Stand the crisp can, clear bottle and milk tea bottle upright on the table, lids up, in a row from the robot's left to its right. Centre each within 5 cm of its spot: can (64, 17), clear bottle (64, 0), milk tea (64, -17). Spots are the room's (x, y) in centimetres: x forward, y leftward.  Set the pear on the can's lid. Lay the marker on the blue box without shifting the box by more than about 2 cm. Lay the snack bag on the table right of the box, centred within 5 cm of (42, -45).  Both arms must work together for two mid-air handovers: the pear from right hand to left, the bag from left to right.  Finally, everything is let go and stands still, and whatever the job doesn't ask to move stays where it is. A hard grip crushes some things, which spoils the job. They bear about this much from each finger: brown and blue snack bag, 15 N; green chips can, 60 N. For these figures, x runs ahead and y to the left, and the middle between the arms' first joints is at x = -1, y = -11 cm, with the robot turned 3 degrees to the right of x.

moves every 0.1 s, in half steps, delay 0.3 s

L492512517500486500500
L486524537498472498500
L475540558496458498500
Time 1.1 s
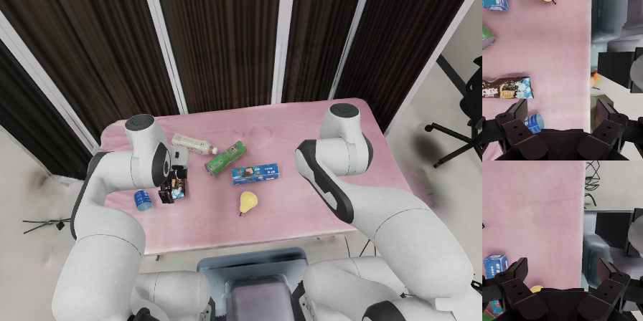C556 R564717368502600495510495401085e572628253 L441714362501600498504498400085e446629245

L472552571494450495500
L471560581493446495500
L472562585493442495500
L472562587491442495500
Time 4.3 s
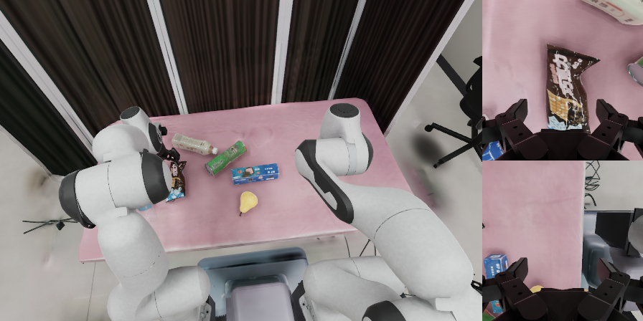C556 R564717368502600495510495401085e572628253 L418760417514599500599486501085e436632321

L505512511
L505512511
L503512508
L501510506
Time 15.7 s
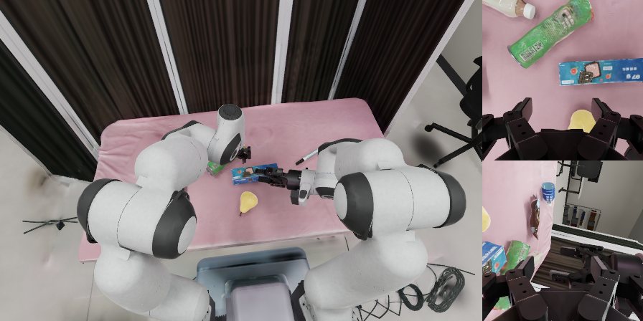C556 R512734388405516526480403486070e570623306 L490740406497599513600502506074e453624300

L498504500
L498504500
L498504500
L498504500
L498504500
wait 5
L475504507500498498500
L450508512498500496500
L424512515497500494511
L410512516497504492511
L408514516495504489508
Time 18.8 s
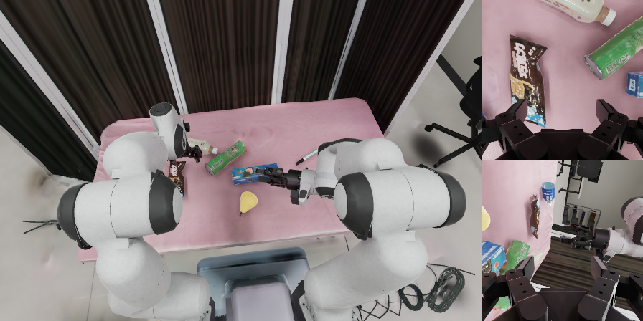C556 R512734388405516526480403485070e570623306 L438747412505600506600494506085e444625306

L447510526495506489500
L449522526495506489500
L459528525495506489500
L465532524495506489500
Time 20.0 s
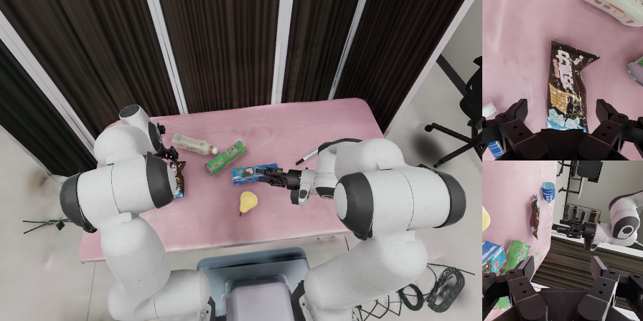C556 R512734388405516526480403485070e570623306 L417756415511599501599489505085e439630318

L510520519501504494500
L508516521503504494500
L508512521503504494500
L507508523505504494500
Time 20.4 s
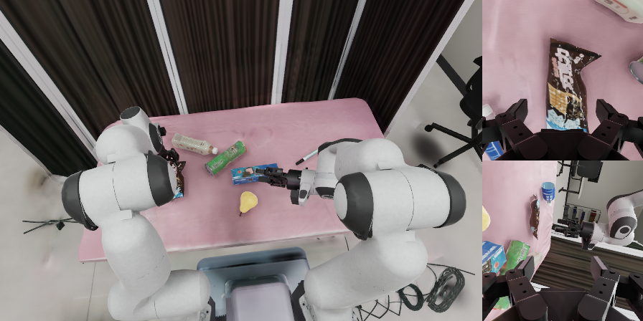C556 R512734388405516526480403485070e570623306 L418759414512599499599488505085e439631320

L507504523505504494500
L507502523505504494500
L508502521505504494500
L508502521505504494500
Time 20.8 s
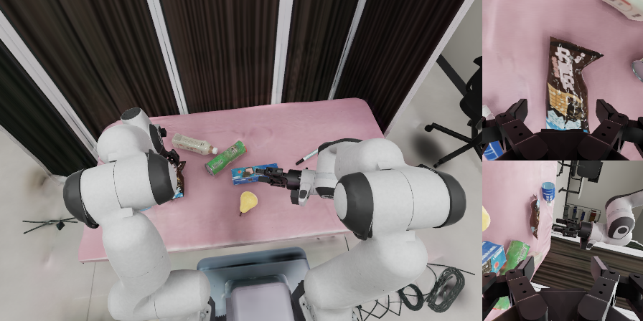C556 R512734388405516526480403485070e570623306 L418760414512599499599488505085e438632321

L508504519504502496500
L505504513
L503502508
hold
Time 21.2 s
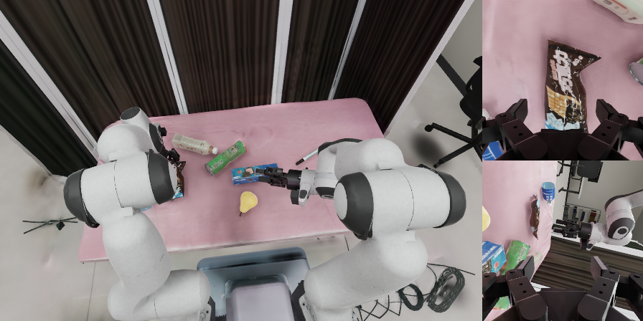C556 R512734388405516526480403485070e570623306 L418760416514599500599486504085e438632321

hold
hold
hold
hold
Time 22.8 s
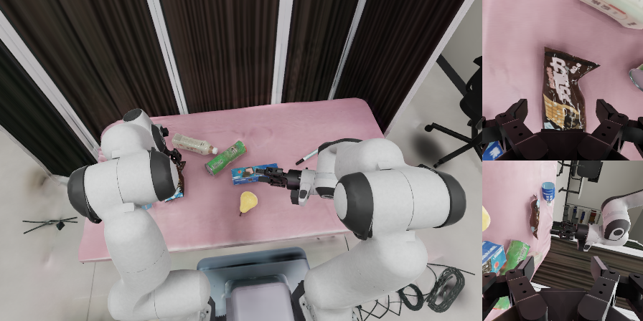C556 R512734388405516526480403485070e570623306 L419765418514599501599486503085e438634325

L503550508
L503548508
L503536508
L504532504
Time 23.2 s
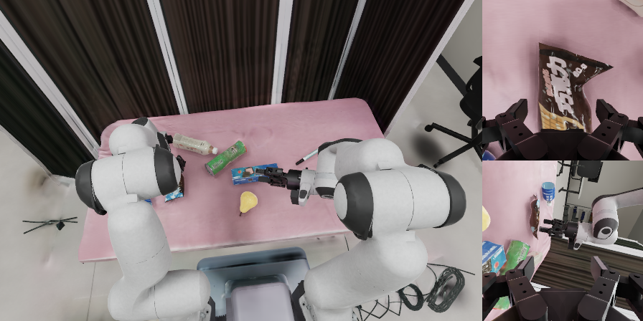C556 R512734388405516526480403485070e570623306 L421776418514599500599486502085e438639331

L504530502
L504528498
L502522498
L503520494
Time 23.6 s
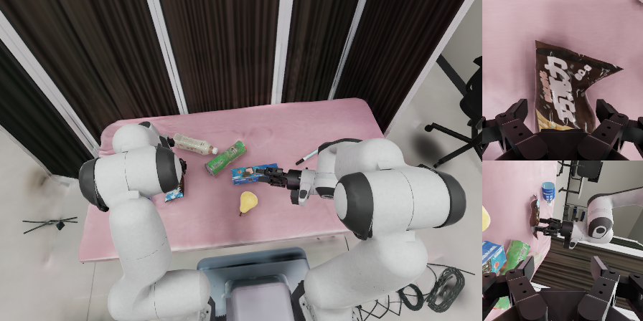C556 R512734388405516526480403485070e570623306 L422780417514599500599486502085e438641333

L503516488
L504516484
L504516480
L504514482
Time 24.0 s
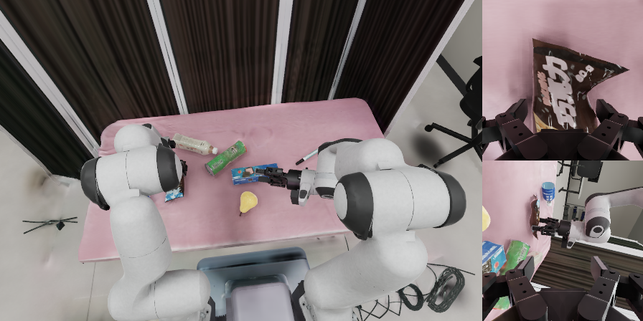C556 R512734388405516526480403485070e570623306 L422783417514599500599486502085e438642334

L504510486
L503506490
L503504494
L501504494
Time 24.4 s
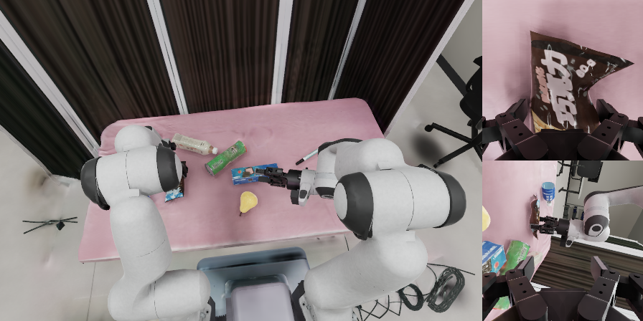C556 R512734388405516526480403485070e570623306 L422784416514599500599486502085e438642334

L501504494
L500502496
hold
hold
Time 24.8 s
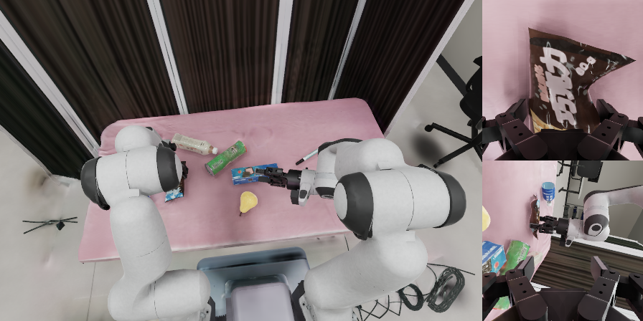C556 R512734388405516526480403485070e570623306 L422785415514599500599486502085e438642334

hold
hold
L500498500500500500489
L500498500500500500489
L502500500500500500493
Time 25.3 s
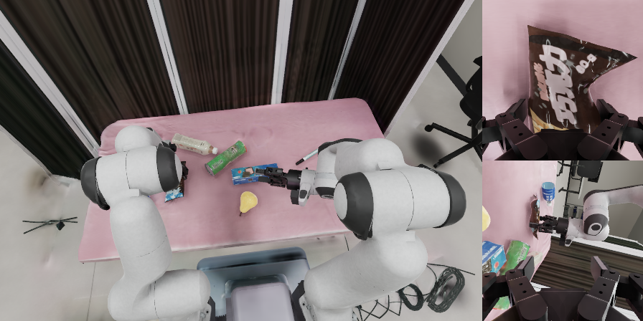C556 R512734388405516526480403485070e570623306 L423785415514599500599486501085e438642334

L504502498
L504504496
L502504496
L502504496
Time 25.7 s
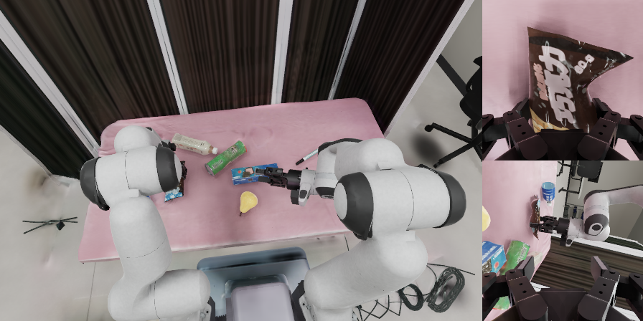C556 R512734388405516526480403485070e570623306 L422784415514599501599486502074e438641334

L502504496
L502504496
L502504496
R498498500496500496500 L502490496
R498494502497500494500 L502478496
R496490502493502491500 L502448496
R494484503493502489500 L502418496
R494482501495502491500 L502414498
R494480499495500491500 L502394496
R494482499495500489500 L505386491
R494484499495500489500 L506382487498496504500
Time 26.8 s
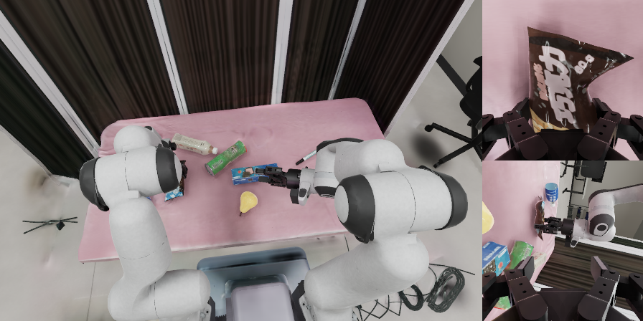C556 R512734388406520526476404488070e570623305 L423782415515599501599485501074e438640332

R494484499495502489500 L524384483498494504500
R492482499495502489500 L538390480496492504500
R492484497493502489500 L549400477496492504500
R492484497493500489500 L561416475496492504500
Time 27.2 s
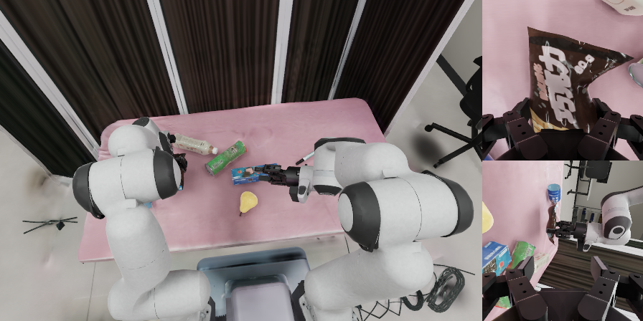C556 R511733388406524526473404490070e571622301 L426769416516599502599484500074e439635326

R494484497493500489500 L569430474495492506500
R494484499495502489500 L574442472495492506500
R496484500495502491500 L579450475497492506500
R494486497495502491500 L581452475498492504500
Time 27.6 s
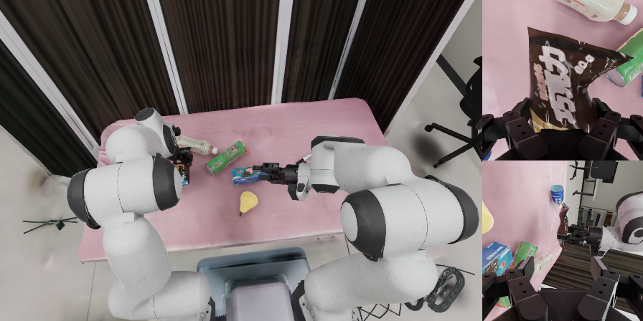C556 R511731389408529525469405493070e571621297 L435758415516599502599484501074e442630318

R494486497495502491500 L577454477498492504500
R496488498497500494500 L577454477497492506500
R496490498 L577454479499490506500
R498494498 L577454481499490506500
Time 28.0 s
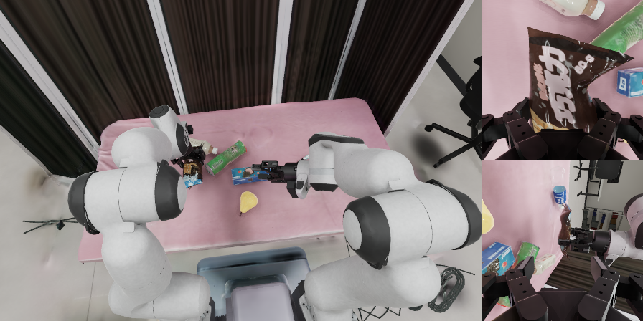C556 R510730389409533525465406495070e571621294 L451753412516599501599484503074e446627312

R498496500 L577452481499492506500
R498496500 L577454481499492506500
R498496500 L574454482499492506500
R498494498 L568456484499490506500
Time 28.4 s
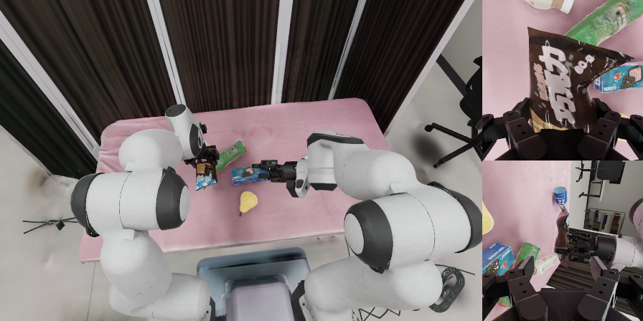C556 R510729389409534524464407496070e571621293 L465750410516599501599484505074e448626309

L560458485499492506500
L546460487499492506500
L535464490499492506500
R502504498 L525466493499492506500
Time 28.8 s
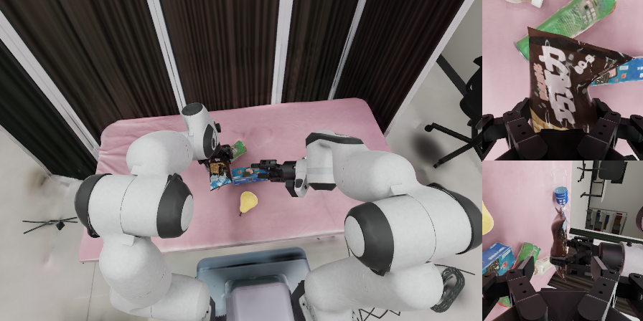C556 R509729389409535524463407496070e571621292 L478747408516599501598484507074e450625307

R502504498 L511468495499494506500
R502504498 L506468497499494506500
R502504498 L504468498499494506500
R502504498 L506468499499494506500
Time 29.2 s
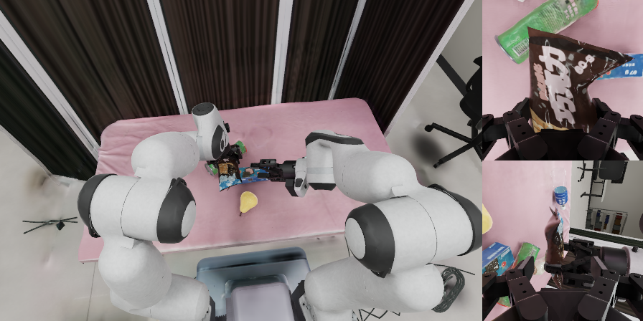C556 R509728389409535524463407496070e571621291 L485746406516599501598484508074e452625306

R500504498 L508468499499494506500
L508468499499494506500
L508468501499494506500
L502470502499494506500
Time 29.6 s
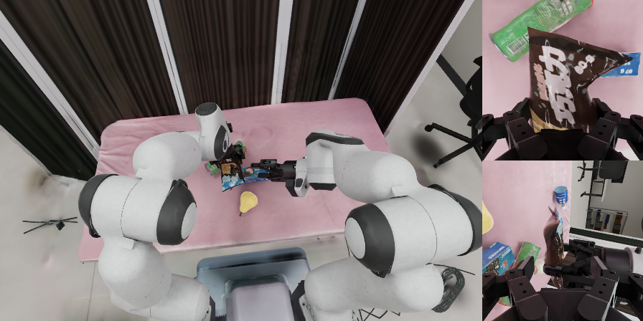C556 R510729389410535525463407496070e571621291 L488745406516599502598484508074e452625305

L496470504499494506500
L491472505499496506500
L489472507499496506500
L489472507499496506500
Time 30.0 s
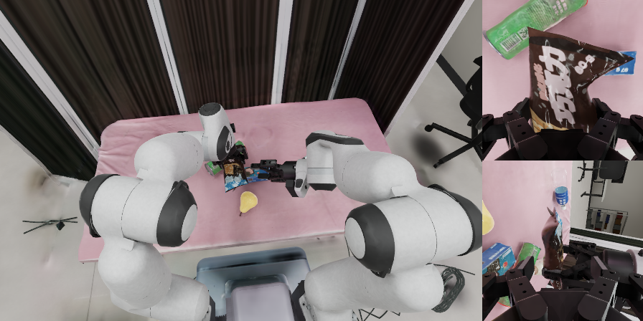C556 R510729389410535524463407496070e571621291 L490745405516599502598484509074e452625305

L489472507499496506500
L491474505500496504500
L494480503
L494490501
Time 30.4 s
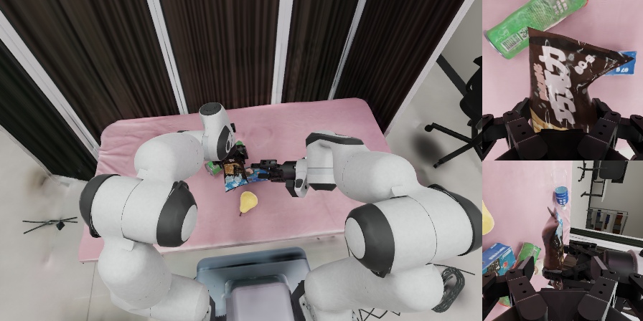C556 R510729389410535524463407496070e571621291 L490744405515599502598485509074e452625304

L496500500
L498506500
L502506500
L502506500
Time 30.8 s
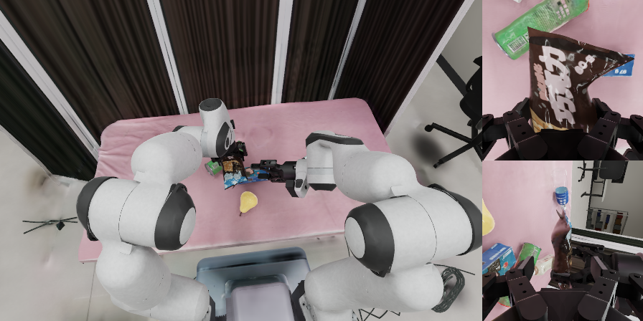C556 R510729388410535524463407496070e571621292 L489741406514599502598486511074e452624303

L502506500
L502506500
L502506500
L500506500
L500506502
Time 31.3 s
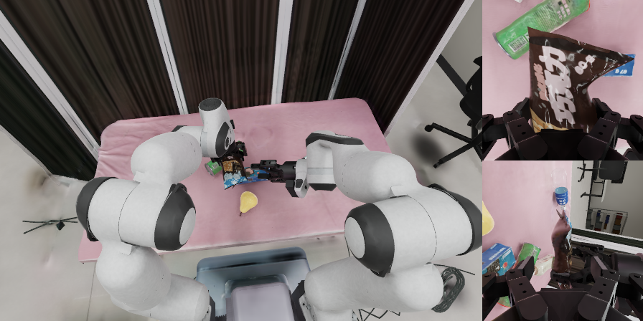C556 R510729388409535524463407496070e571621292 L489741406514599502598486511074e452624303

L500504502
hold
hold
hold
hold
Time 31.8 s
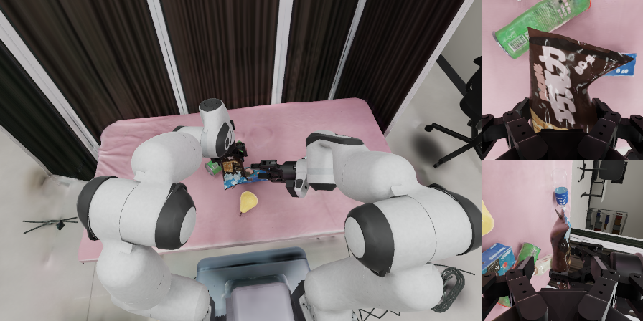C556 R510729388409535524463407496070e571621292 L489741406514599501598486511074e452624303

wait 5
R479510504
R459520507
R432530514
R413540518
R426540518
R427542522
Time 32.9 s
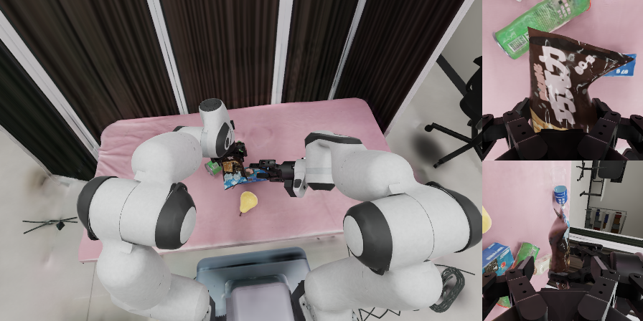C556 R507729389409534525464407496070e570621294 L489741406514599501598486511074e452624303

R429542526499502494500
R435536525499502494500
R439534521499502494500
R460524516501502494468
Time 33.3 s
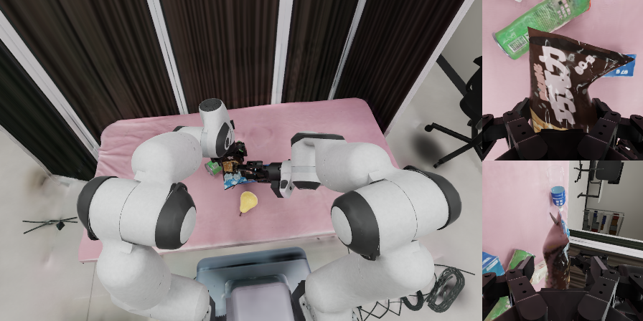C556 R495734391409533524466406496070e566622302 L489741406514599502598486511074e452624303

R479518510501502494468
R491512507501502494472
R498506504501502494482
R498504502500502496491
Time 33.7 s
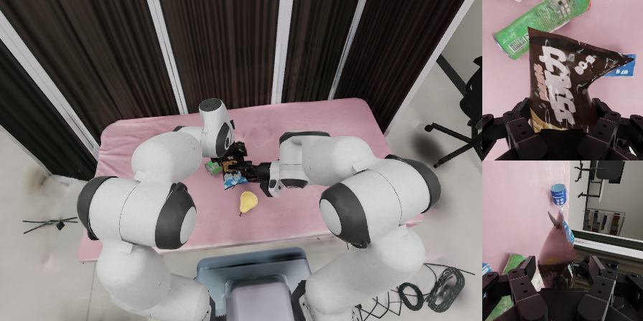C556 R488737394409533524465406496057e563624308 L489741406514599502598486511074e452624303

hold
hold
hold
hold
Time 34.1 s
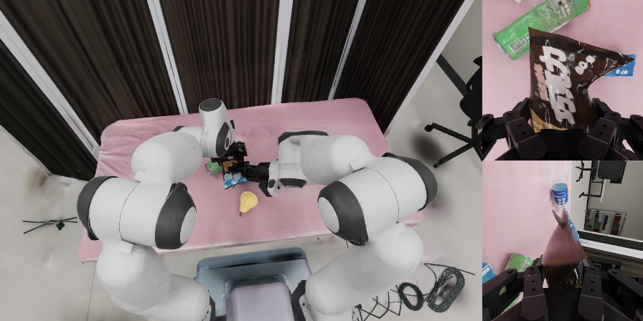C556 R488738394409534524465407496038e562624309 L489741406514599502598486511074e452624303

hold
hold
hold
L500500498500500500511
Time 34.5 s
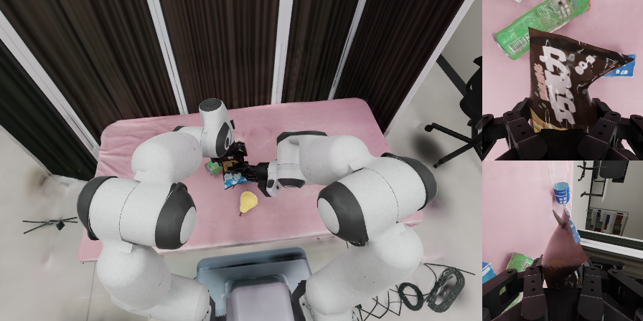C556 R487738394409535524463407496038e562624309 L489741406514599502598486511074e452624303

L500500498500500500511
L500500498500500500508
hold
hold
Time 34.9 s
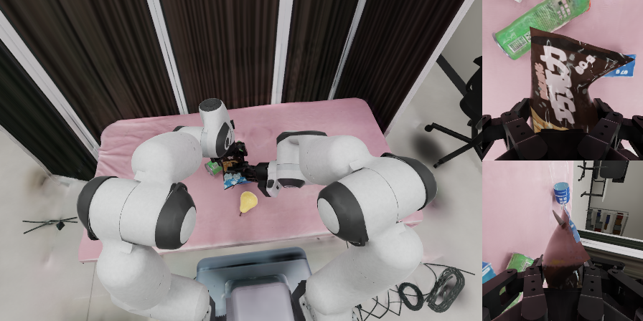C556 R487738394409535524463407496038e562624309 L489741406514599502598486511085e452624303

hold
L500472500
L500444500
L499418512496508502500
L498402520491516505500
R526510501 L495432542487530511500
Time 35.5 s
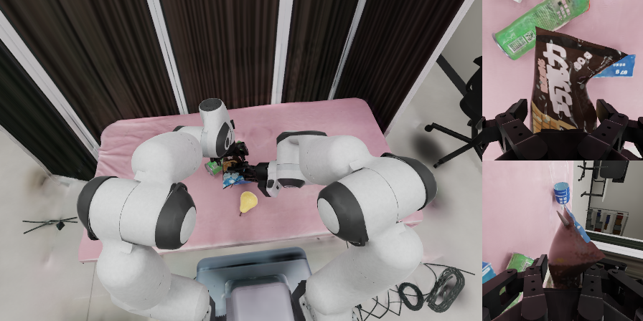C556 R487738394409535524463407496038e562624309 L489741406514599502598486511085e452624303

R552524504 L489470561484542514500
R580532503500500496500 L484512567484542516500
R599534501 L484542569482540516500
R605532498500498496500 L484556567482536516500
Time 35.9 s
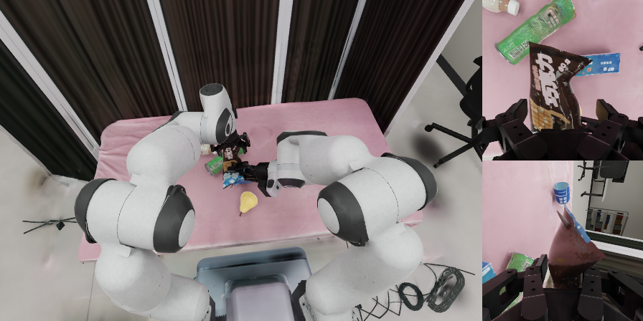C556 R488739394410535525463407496038e562624309 L491729410513599499599487502085e452624303

R577524495 L484544551484528514500
R576518491500496496500 L484538549486526513500
R576514487501494492500 L485530547486528515500
R588512484499494490500 L484530551486532515500
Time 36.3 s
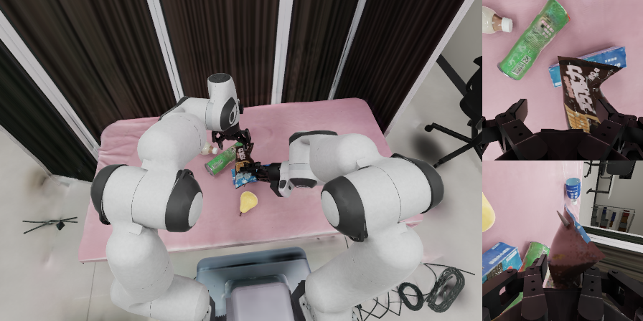C556 R503743396412538527459409496038e565624309 L491734418506599491598492482085e455629315

R574506486501496492500 L487524541488526513500
R580502485499496492500 L491528543488526513500
R583500481499496490500 L491532545486528513500
R593502480499496488500 L490534549486532515500
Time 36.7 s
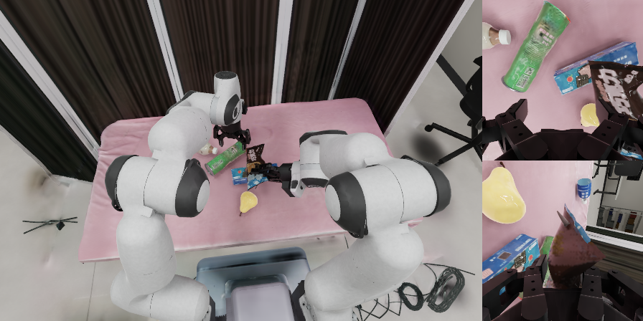C556 R513746396413542526455411496038e567624309 L490738423501599487595495471085e457634323

R576500483499498492500 L491526543488526513500
R578500483497500492500 L491528545488526513500
R583502481497500490500 L489530547488528515500
R593504480497498488500 L488532551486532517500
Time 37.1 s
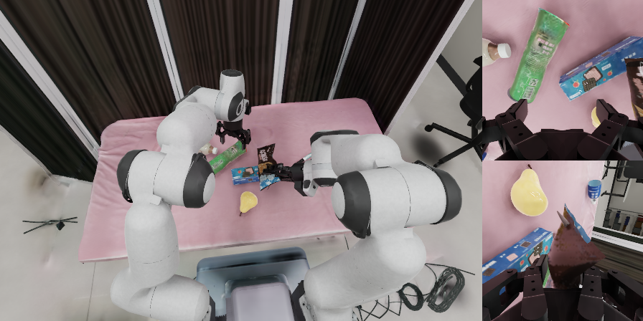C556 R526746396416547527449414493038e570623307 L490743429495598482590497457085e459640331

R576502483495500489500 L489526543488524513500
R580502483495500489500 L491528545488524513500
R583502481495500487500 L488530549488528515500
R593504482496500485500 L486532553488532515500
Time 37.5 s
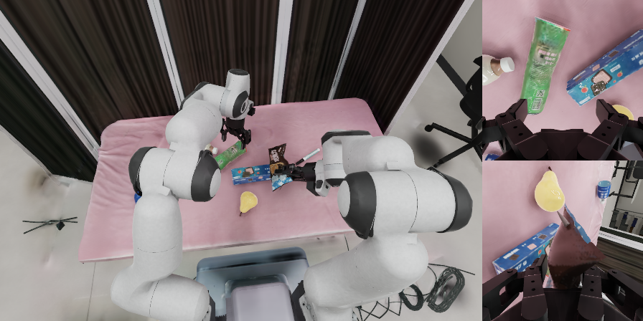C556 R538747396419552527444417492038e572623305 L490748433488597479583499445085e462648338

R574504484495500489500 L489524545490524513500
R578504485495500489500 L489524543490522513500
R582506485495500487500 L487522543490522513500
R594508487496500485500 L485522545490524513500
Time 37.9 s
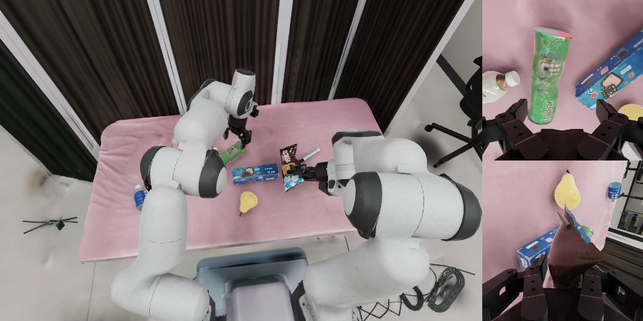C556 R550747395422557528439421491038e574622303 L490753439481596477575499434085e464656344

R577506493495500489500 L486516537493518511500
R579516495495500489500 L487510529495512509500
R579530495495500487500 L486502519497506510500
R587544492496500485500 L482494514497502508500
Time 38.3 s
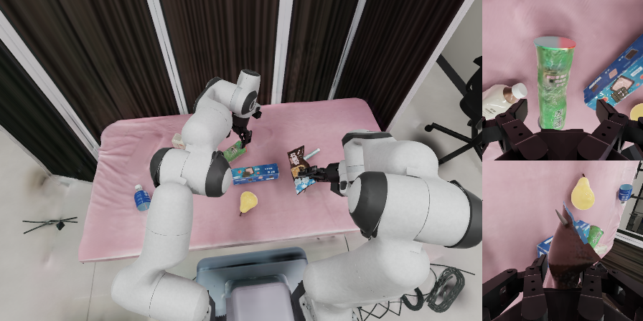C556 R561748393426561528434425491038e576622301 L490757443476594476568498426085e467664349

R571542492495498487500 L481490510497502508500
R561564493495496487500 L481490508497500508500
R553584494496496485500 L485494506499500506500
R551602496496496483500 L489498505
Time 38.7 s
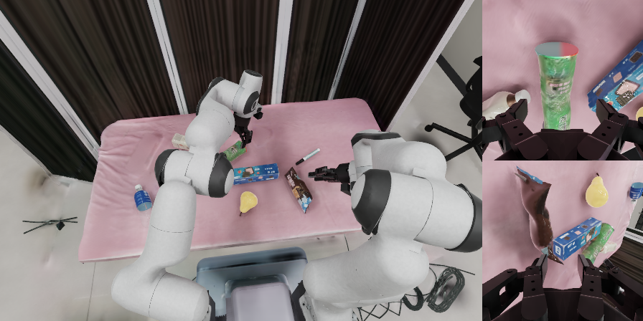C556 R571750393430565530430429492038e577623303 L490758444475594476566498425085e468668351

R540588499495496487500 L494502503
R530594499497496492500
R522600503497498494500
R518590504
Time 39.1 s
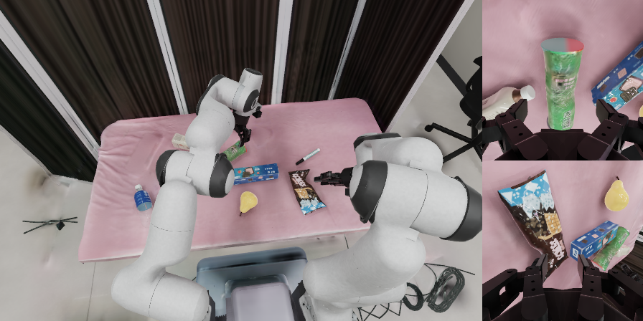C556 R577759392435570529426434492038e578624309 L489757445472593475566500425085e468669351

R514582504
R512572503
R511554505498498498523
R509538505498498498523
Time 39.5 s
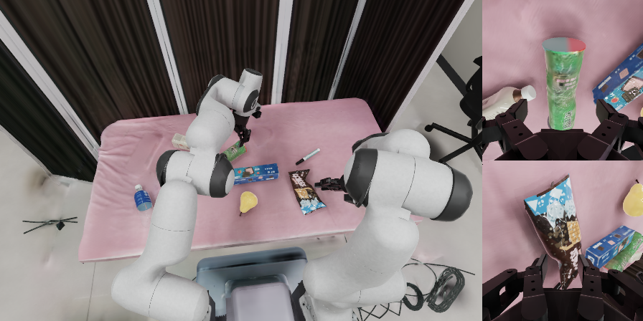C556 R578769392436571529424435492038e578627319 L488757446472593475566500425085e468670351

R510526503498498500520
R510520503498498500511
R508516501
R508516501
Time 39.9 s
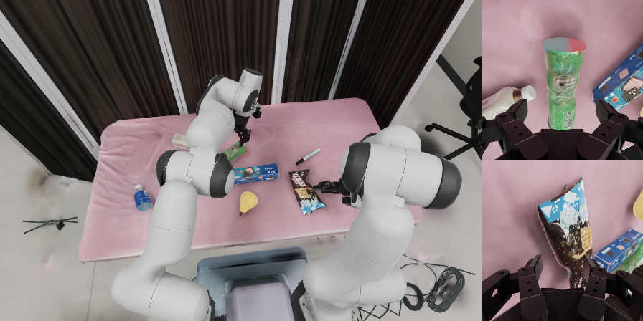C556 R578774392436572528424436492060e579630324 L488757446472593475566500425085e468670351

R521500492
R534480488
R547454479
R553430474
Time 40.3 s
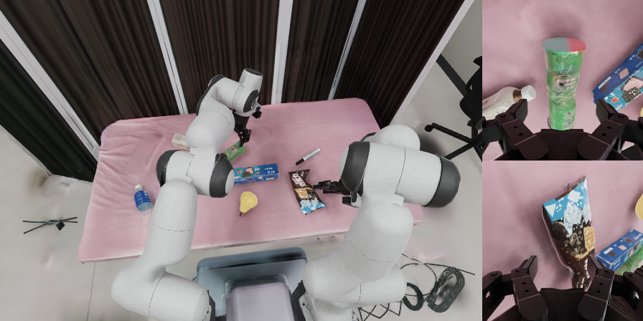C556 R579775392436572528424436492062e579630325 L488757446472593475566500425085e468670351

R552416472
R539404474500502504523
R525404475499502506523
R511412475497502506520
